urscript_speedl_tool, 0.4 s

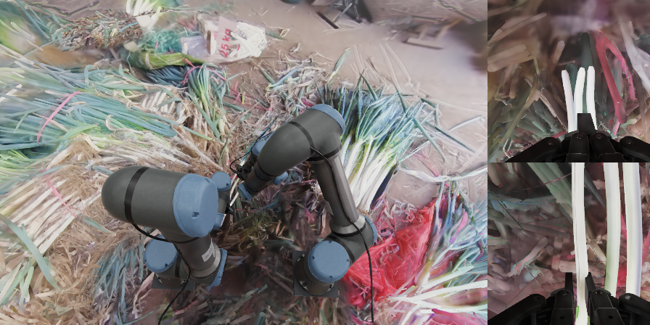R -8 1168 664, -26 97 4, -87 -25 42, 12. L -118 1089 456, -9 100 4, -89 -10 44, 1. Camera 1244, -1 83 55, 100 1 0

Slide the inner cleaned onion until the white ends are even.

speedl(in_tool([0.000, 0.000, 0.001, 0.00, -0.01, 0.00]), a=5) # right
rq_move(248) # right
speedl(in_tool([0.000, 0.000, 0.000, 0.00, 0.00, 0.00]), a=5) # left
rq_move(137) # left
